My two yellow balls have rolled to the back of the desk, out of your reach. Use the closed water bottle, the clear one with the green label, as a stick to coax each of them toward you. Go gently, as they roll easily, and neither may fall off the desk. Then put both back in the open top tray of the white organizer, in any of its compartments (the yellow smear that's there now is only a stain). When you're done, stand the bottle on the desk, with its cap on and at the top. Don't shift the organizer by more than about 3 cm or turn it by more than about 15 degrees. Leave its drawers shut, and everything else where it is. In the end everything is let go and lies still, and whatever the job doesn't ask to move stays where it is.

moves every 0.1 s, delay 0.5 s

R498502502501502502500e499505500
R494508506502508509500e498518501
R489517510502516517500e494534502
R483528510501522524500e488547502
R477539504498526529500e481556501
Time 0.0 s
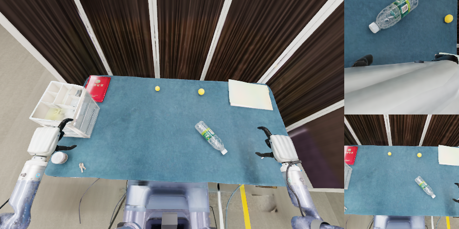C562 R603649295464582545506454589104e617578214 L395644299549572549488450586102e381574222

R469550496494527531500e475557501
R462554487490526530500e470554500
R457552482488522527500e469546499
R459542482489516522500e473534499
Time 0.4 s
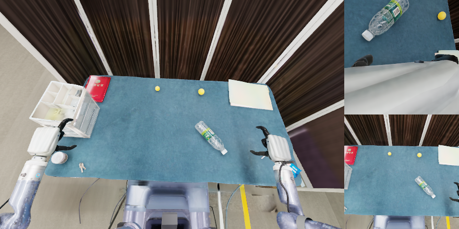C562 R601654298459574553527454585104e615587214 L395644299549572549488450586102e381574222

R472526487492510514500e482520499
R489509494497504505500e493508499
R499501499
hold
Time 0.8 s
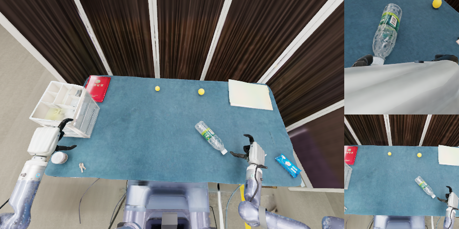C562 R590671297453562563566477572104e607607215 L395644299549572549488450586102e381574222

hold
hold
R501513499499500500460
R501525499499500501460
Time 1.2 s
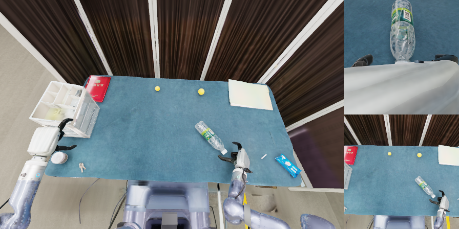C562 R578683292450558564579500562104e599616215 L395644299549572549488450586102e381574222

R499524499499500501469
R498516499499500500489
R498507500500500500473
R498503500500499500480
R499501501500499500493
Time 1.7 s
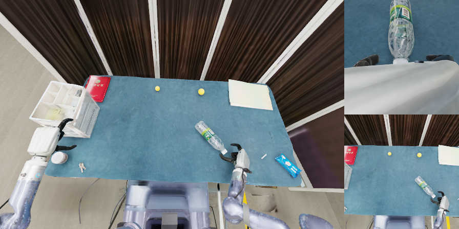C562 R579686292451558564579500561072e598617215 L395644299549572549488450586102e381574222

R499500500
hold
hold
hold
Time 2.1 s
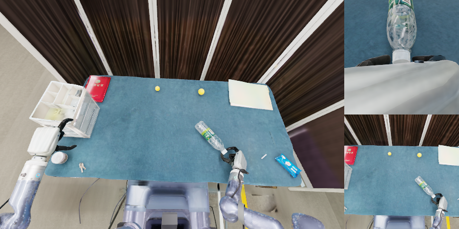C562 R579692291451559564579500561033e596619215 L395644299549572549488450586102e381574222

R499486501502500501500
R498472502504500503500
R500465504509501506500
R500467505512501509500
R498472504513500510500
R497476505513500510500
